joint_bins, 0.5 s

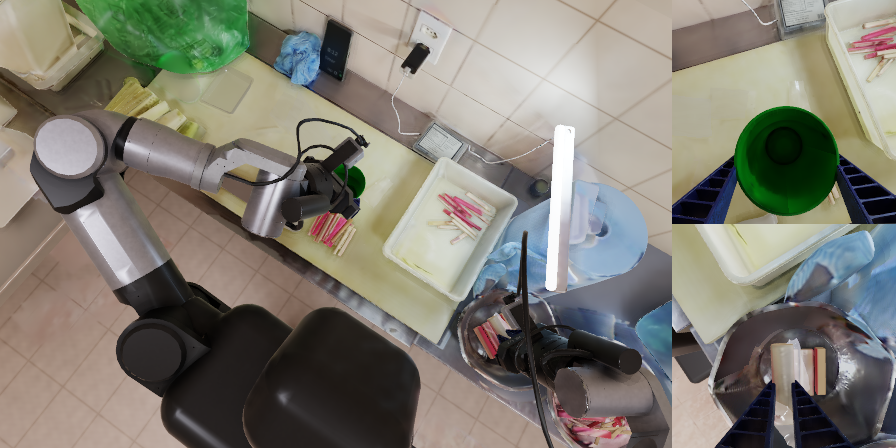R joints 77 -112 -82 -124 -110 58 -117, 313 -291 99, 17 29 -94, 87 -49 0, 17. L joints 62 132 84 -138 77 59 20, 386 160 165, 55 -16 -82, -28 -96 0, 84. Camera 134 15 962, 21 14 -97, 55 -83 0

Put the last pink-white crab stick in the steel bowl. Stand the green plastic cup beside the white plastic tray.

142 121 141 143 130 109 109 37 130 165 131 135 117 124 113 202
